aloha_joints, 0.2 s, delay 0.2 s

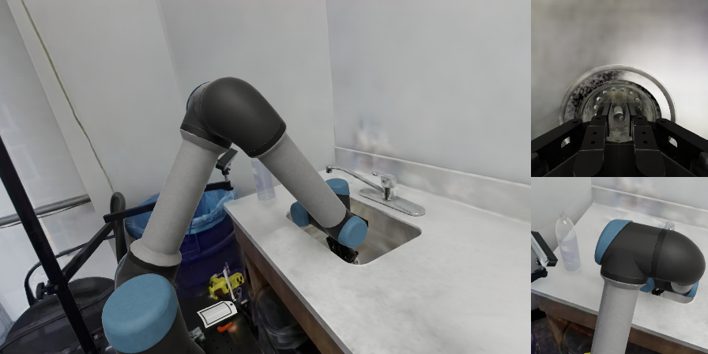R joints -182 -53 110 -148 -90 1, 572 118 -156, 0 0 -100, -5 -100 0, 18. Camera 71 -441 452, 41 85 -33, 86 -48 -16
[-3.169, -0.920, 1.926, -2.579, -1.573, 0.021, 0.22]

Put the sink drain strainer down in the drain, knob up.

[-3.170, -0.951, 1.928, -2.551, -1.573, 0.020, 0.28]
